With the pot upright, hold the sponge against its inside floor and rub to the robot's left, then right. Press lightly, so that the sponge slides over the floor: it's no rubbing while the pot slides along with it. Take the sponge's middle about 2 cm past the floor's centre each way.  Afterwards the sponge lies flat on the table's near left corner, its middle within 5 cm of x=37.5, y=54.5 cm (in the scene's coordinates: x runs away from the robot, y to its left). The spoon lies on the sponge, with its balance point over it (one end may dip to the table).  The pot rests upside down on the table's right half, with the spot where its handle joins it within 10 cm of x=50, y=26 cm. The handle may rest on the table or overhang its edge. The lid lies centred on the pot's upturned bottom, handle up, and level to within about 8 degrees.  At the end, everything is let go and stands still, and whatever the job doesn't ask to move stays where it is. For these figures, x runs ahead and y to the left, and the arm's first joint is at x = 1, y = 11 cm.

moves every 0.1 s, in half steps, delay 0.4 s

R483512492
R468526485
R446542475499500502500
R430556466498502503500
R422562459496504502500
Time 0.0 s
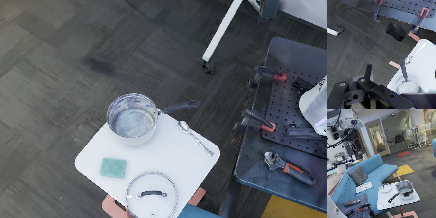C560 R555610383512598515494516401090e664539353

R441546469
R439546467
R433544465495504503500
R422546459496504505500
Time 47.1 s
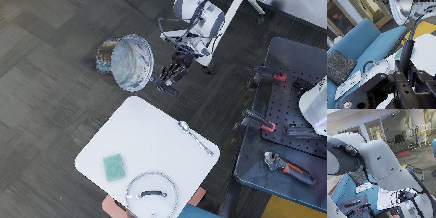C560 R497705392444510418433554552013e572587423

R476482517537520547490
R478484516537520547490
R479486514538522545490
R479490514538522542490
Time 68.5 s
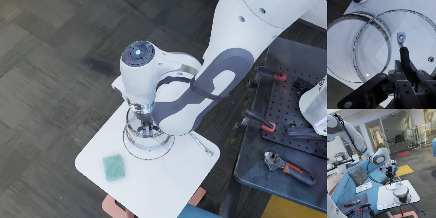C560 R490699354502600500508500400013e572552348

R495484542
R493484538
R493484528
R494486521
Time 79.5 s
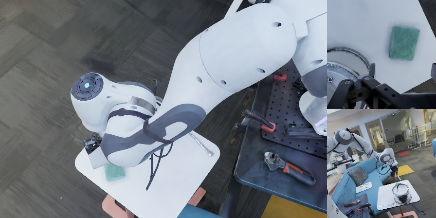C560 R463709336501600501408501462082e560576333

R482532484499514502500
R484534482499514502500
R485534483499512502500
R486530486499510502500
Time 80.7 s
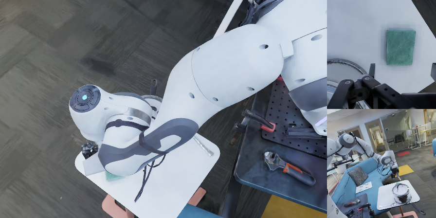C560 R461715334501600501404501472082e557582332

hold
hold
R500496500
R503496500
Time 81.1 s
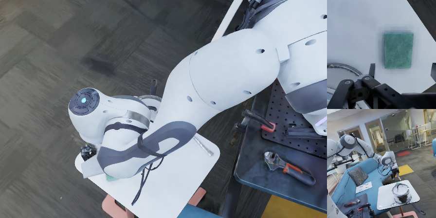C560 R460718333501600500404501474082e557584332

R504496498
R504498498
R504498498
R503498500
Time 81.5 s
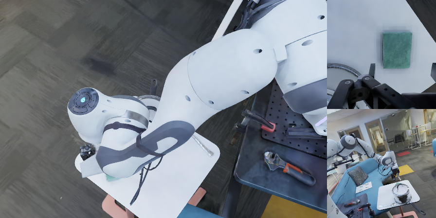C560 R460718333501600500403501474082e556585332

R504496501
R504496501
R503496500
R503496500
R502496501
R502496501
R502496501
R502496501
R502516501
R502536501
R500564503
R498584503
R490592503
R480586502
R476576501502498507500
R474564500501498508500
R474554500499498507500
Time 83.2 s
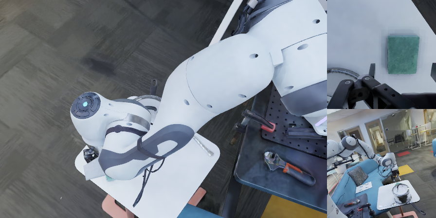C560 R463724333504600500403503474082e555588332

R474546500499500507500
R476542501499500507500
R476540501499500507500
R479542501499500507500
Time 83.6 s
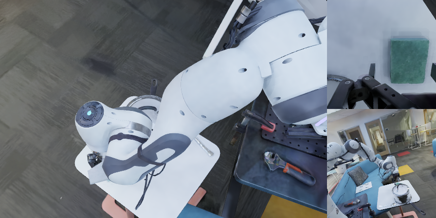C560 R463732333504600500404503474082e553594332

R480542500501500506500
R480536500501500506500
R479530501499500507500
R479526501499500507500
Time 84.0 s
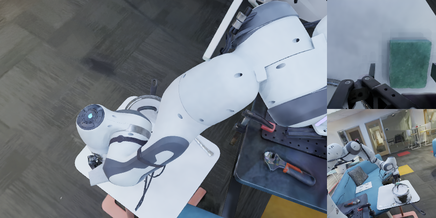C560 R462735333503600500404503474082e553597332

R480522502499500507500
R482522501501500506500
R482520501
R484520500
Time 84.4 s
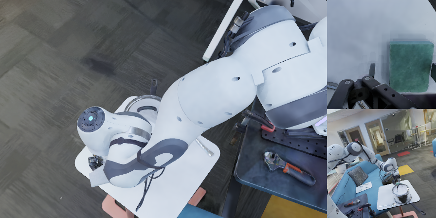C560 R462737333503600500404503473082e552599332

R490516500
R494508501
hold
R498496499
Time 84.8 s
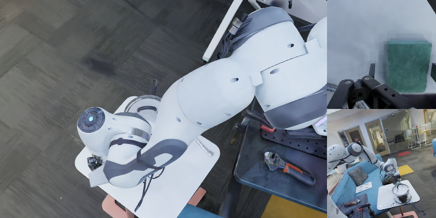C560 R460739333502600500404502473082e552600333

R501494498
R503496500
R504498501
R504498501
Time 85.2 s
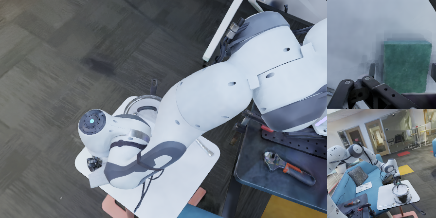C560 R459740333500600500404501473082e552602333

R504498501
R504498501
R504498501
R504498501
R504498501
R504498501
R504498501
R504498501
R504498501
R504498501
R504498501
R504498501500500500460
R504496501500500500460
R503496500500500500460
R501496498500500500460
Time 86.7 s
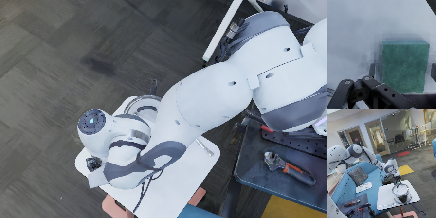C560 R459740333500600500404500474082e552602333

R501496498500500500460
R501496498500500500460
R501498498500500500460
R501498498500500500460
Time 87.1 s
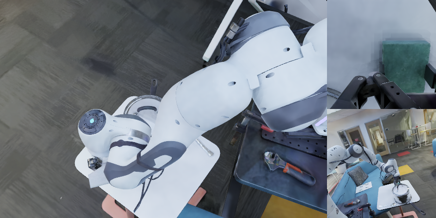C560 R459740333501600500404501474050e552602333

hold
hold
hold
hold
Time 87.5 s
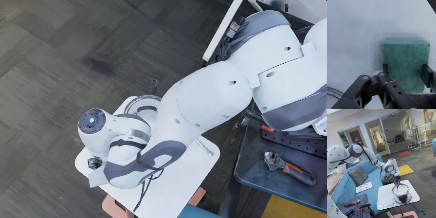C560 R459740333501600500403501474050e552601333

R501482498
R504462498500502500490
R525434481500508500490
R546414467500516500490
R569428455500518500490
R582448447501520498490
R589470448503520500490
R561486471503514502490
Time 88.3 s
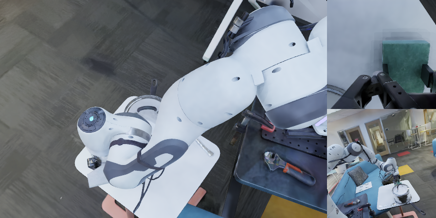C560 R461734331500600500403500477050e554596331

R557494476503514505490
R555494475503516505490
R560494466503518505490
R542492472502514504490
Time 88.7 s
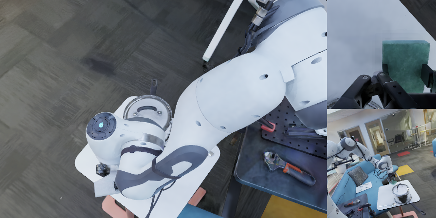C560 R473727320503600499401503485050e560586325

R544490466501514506490
R548488464501516506490
R556488458501518506490
R540490468501514506490
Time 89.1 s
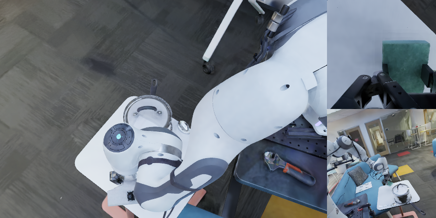C560 R483728315503600500400503492050e565581320

R541500464502514507490
R540510465501514506490
R541516464501514506490e518496484
R531514471499512507490
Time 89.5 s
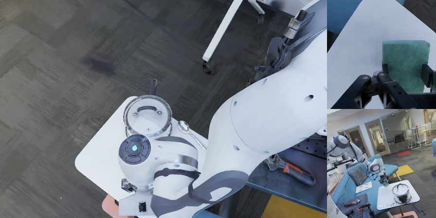C560 R492727308503600500400503499050e570578316

R515522481499508507490
R499526492499506507490
R488530499498504506490
R483532499499504507490
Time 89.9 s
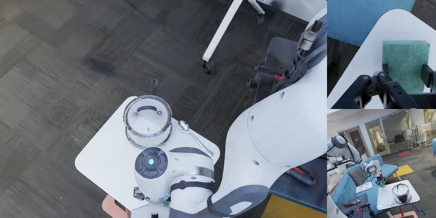C560 R501730302503600501400503505050e573577313

R479536501501502506490
R477534500
R473534499498502506490
R470534497498502506490
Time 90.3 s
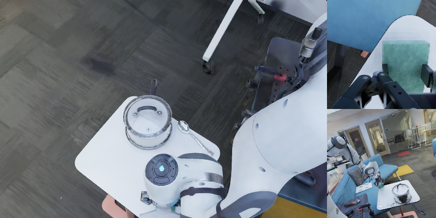C560 R504732301503600500400503506050e574578312

R468534495498502506490
R465536496498502506490
R464530494498502506490
R464526494498500506490
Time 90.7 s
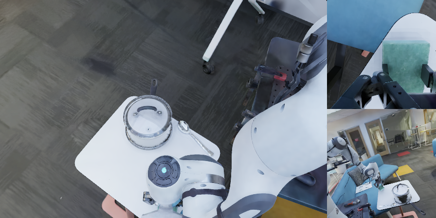C560 R505735302503600501400503507050e573579312

R464522494498500506490
R465520493498500506490
R467520494498500506490
R467520494498500506490
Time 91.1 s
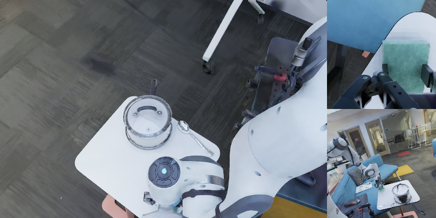C560 R505737302504600501400504507050e573581312

R471518495498500506490
R480514497
R490508497
R497502498
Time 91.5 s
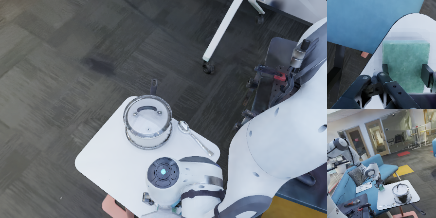C560 R504738301503600501400502507050e572582312

R500496497
R501494498
R503494500
R503494502
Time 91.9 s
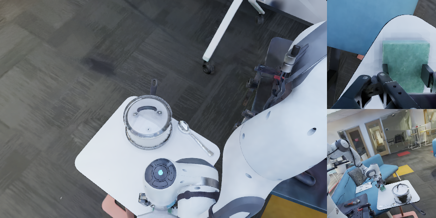C560 R501740301501600500400501508050e570584312

R503494502
R503494502
R503494502
R503494502
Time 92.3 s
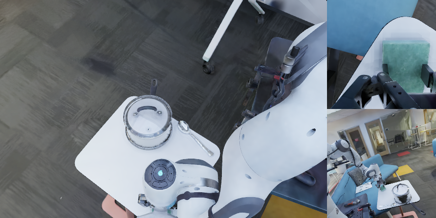C560 R500740301500600500400500507050e570585312

R503494502
R503494502
R503494502
R505496504
R505496504
R505498504
R503498502
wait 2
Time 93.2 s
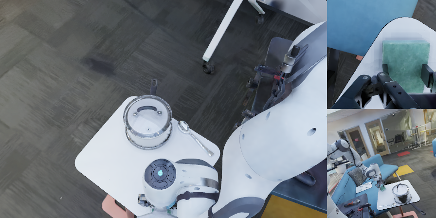C560 R501740301500600500400500507050e570584312

hold
hold
R500500500500500500528
R500500500500500500528
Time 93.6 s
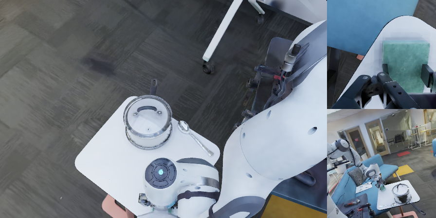C560 R501739301501600500400501507050e570584312

R500500500500500500528
R500500500500500500521
R500500500500500500512
hold
hold
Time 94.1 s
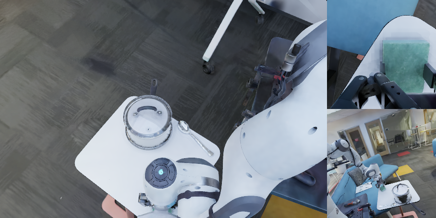C560 R501739301501600500400501507066e570584312

hold
hold
hold
hold
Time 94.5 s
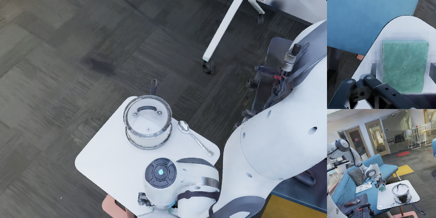C560 R501739301501600500400501507079e571583312

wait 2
R500480500
R500458500
R510422520500492500500
R525396540501482498500
R540402562501474498500
R551418578501468496500
R556438587501466496500
R544460570502472497500
R538468571501472498500
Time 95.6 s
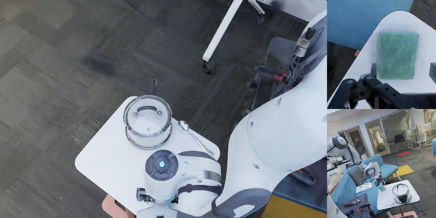C560 R501728305499600500400499501079e573575315

R537472570500468500500
R539472576500466500500
R531476560500472500500
R530474562499472502500
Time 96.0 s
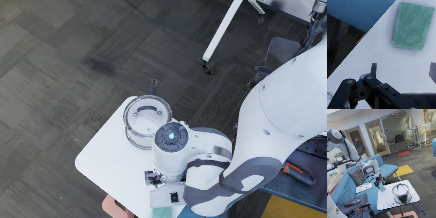C560 R508721317501600500401501487079e575565321

R532474563499470502500
R534474573499466502500
R527478559499472502500
R527478562497472500484
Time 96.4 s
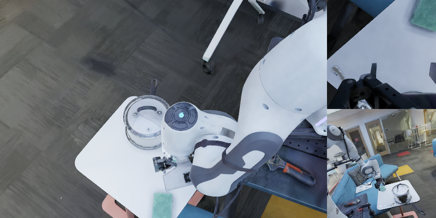C560 R513719328501600501404501473079e575559327

R528478565497468500484
R532480573499466502487
R524482560499472502500
R521486557499474502487
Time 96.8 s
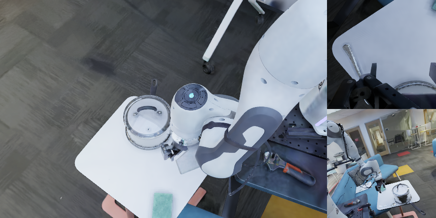C560 R518716339501600501409501459075e575555334

R519490550499474502487
R516492548499474502490
R514494544499478502500
R508494535498480503500
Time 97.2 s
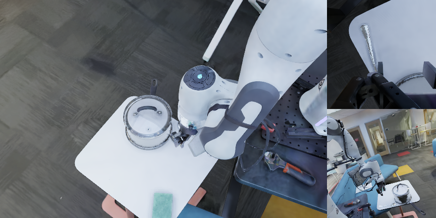C560 R524715350502600501415502447060e574552342

R503494522498486503500
R499494517499488504492
R496496515500490503492
R496496512500490503494
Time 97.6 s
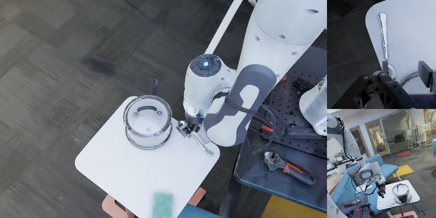C560 R528715358502600501421502438049e574550348

R494498513499490502500
R494498513499490502500
R495498516499490502500
R491498511499492504500
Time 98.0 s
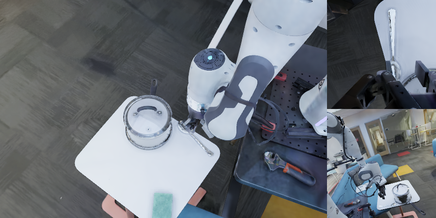C560 R529715361502600501424502435041e573550351

R491496505499494504500
R490496500
R487496497
R487496497
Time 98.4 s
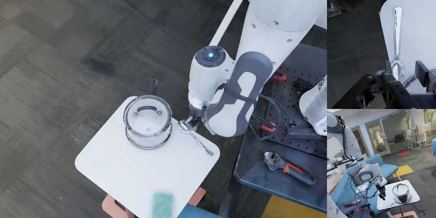C560 R530715363502600500427502432041e573550353

R487496497
R488496499
R491498498
R494498498
